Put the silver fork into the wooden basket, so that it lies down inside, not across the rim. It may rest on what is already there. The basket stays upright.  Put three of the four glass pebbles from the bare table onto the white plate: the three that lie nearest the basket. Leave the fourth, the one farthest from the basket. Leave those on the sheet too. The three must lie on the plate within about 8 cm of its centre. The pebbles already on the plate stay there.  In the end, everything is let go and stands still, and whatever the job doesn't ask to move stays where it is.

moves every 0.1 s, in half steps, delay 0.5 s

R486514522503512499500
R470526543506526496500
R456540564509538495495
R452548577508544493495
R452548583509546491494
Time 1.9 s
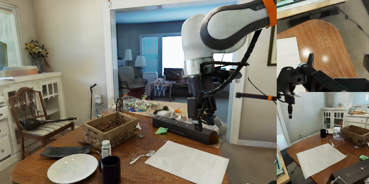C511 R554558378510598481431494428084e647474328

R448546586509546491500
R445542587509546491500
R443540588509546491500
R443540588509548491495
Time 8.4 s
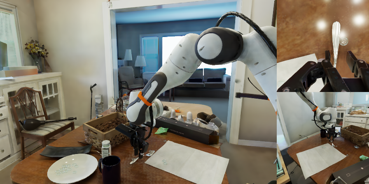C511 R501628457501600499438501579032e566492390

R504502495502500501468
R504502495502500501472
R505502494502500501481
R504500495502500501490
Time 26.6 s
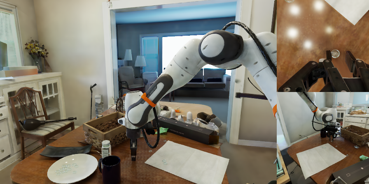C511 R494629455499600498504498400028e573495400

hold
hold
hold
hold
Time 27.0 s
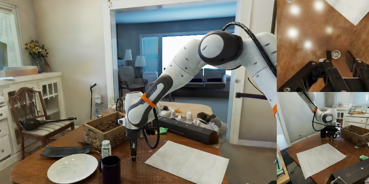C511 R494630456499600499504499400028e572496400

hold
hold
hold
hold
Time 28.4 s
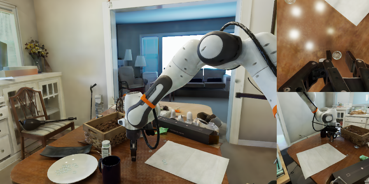C511 R494630456500600500502500400028e571496399

R500504500500500500486
R501504498500500500486
hold
hold
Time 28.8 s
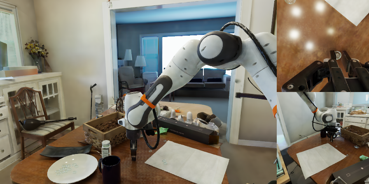C511 R494630456500600500503500400014e571496399

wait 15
R495474496
R490446493
R466410483501502503490
R443374475502504505490
R426348465502508505490
R445372466499506502490
R445374462498506504490
R436384458498508504490
R418384452498510505490
R409402448496508505490
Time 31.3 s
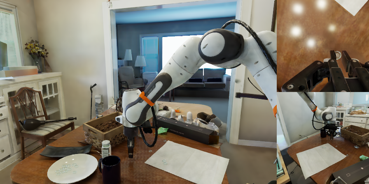C511 R489624455497600502502502400014e571494397

R407422447496508505490
R412454452497506503490
R412482456497506503490
R412502461497506503490
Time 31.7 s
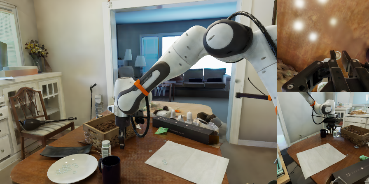C511 R480611451495600504499504400014e571490392

R412516467497506503490
R411520473498506504490
R410522477498506504490
R408522481500506504490
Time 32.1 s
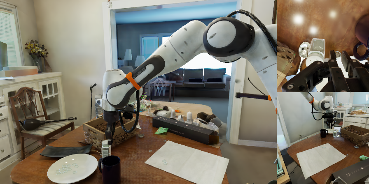C511 R465601443491599506495505400014e567490388

R405522482502506505490
R403520481502506505490
R403522481502506505490
R402522480502506505490
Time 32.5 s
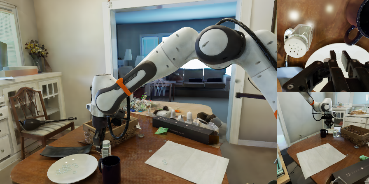C511 R454606436490599504492503400014e561496388

R425510491502506505490
R433508494503504503490
R438506496503504503490
R451496502
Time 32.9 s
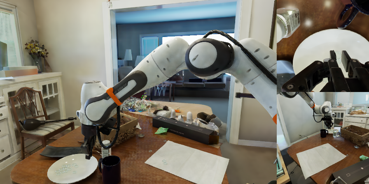C511 R442613431488599505490503401014e553504387

R453498501501504503490
R458500501
R468494503
R471496502
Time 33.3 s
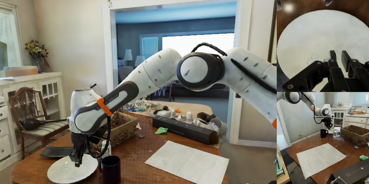C511 R432619426486599506487504401014e547513386

R474494504
R479490504
R482490505
R487490505
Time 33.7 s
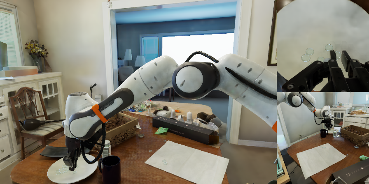C511 R426622425484598506486504401014e544519385

R490486507
R492486507
R494484508
R494482508
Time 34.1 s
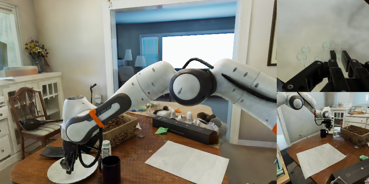C511 R423625424483598506486504401014e542524384

R494482508
R495480506
R498482505
R498482505501502498518
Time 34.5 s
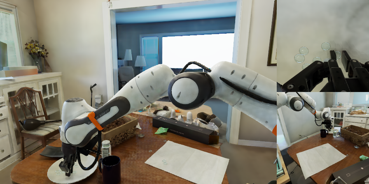C511 R422628424483598506486504401014e541526384

R498482505501502498518
R499482506501502498518
R498480505501502498509
R498478505
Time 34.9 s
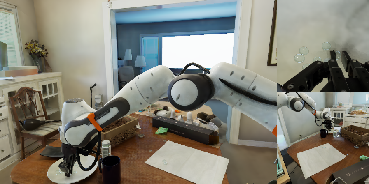C511 R422628424483598506486504401014e541527384

R498482504
R499486502
R503494499
hold
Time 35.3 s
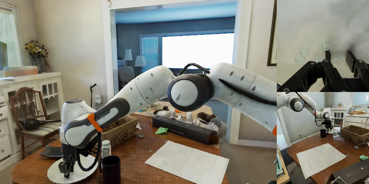C511 R422628424483598507485504401031e541527384

hold
hold
hold
hold
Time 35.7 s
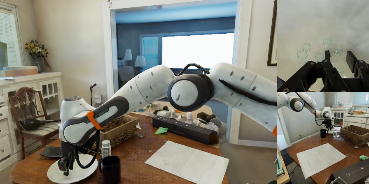C511 R421626425484598507485505401032e540527383

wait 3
R512472503
R520444509
R550416525496506498500
R579398538495510498500
R611398550494514495500
R629404554493514492500
R628420542493514492500
R618434531492510494500
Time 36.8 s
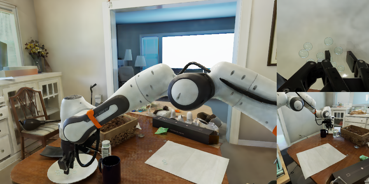C511 R422623426484598508484505401032e541525384

R605444521494508495500
R598452520494506495500
R596456521495506496500
R594456525495506498500
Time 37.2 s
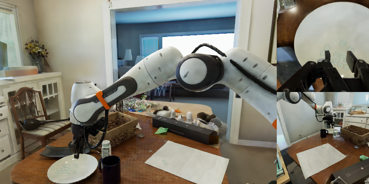C511 R433610435486599508477504403032e548511386

R596464530495506498500
R597472533495504498500
R597478533495502498500
R595490532495502498500
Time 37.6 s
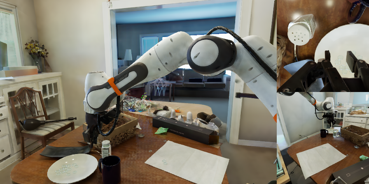C511 R448602442489599506470503405032e557500387

R592500530496502498500
R589506531496504498500
R585514531497504501500
R579518533497502501500
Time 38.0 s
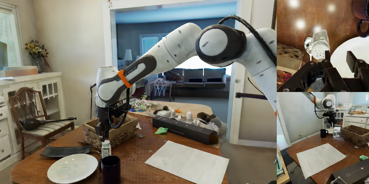C511 R461598448492600505464502407032e563493388

R576522536498502504500
R574524535498502504500
R573528537498502504500
R571528536499502502500
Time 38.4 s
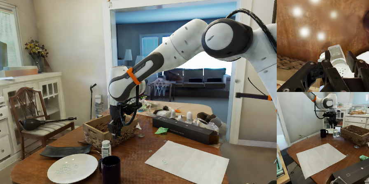C511 R473598454495600504460501409032e568489388

R571528538499502502500
R569528537499504502500
R566530538500504504500
R566532538500502504500
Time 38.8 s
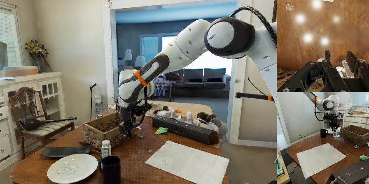C511 R488604460498600502454501411032e573487390

R562534539500502504500
R554534535498502504500
R537528530
R522530525
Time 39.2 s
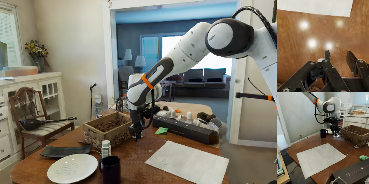C511 R501609466500600501449501414032e575487392

R511532520502496505500
R505532518502496505500
R502530516502494505500
R499526517502494505500
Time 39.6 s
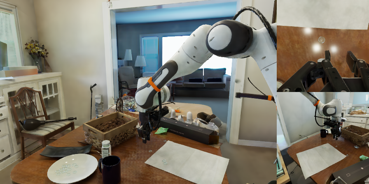C511 R511613471502600500445501416032e578487394

R496524518502494505500
R496522518502494505500
R493522516501494507500
R490524513501492507500
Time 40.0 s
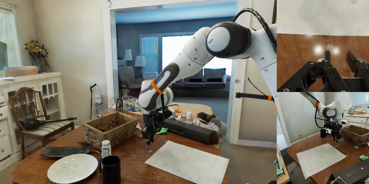C511 R517617474502600500443501418032e578488396

R488520512501492507500
R486514511501492507500
R484510511501492507500
R484506511501492507500
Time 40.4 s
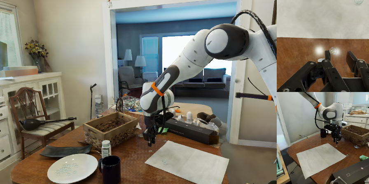C511 R519620474503600500442501418032e578489397

R484506511501492507500
R484506511501492507500
R485506509500494504500
R487504505
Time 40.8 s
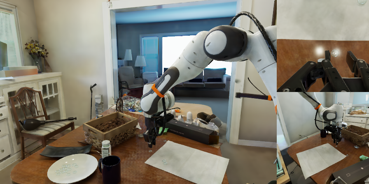C511 R519622475503600500442501418032e578490398

R489502504
R491500505
R494500504
hold
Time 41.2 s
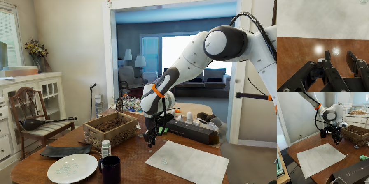C511 R519622475501600500444501417032e578490398

hold
hold
hold
hold
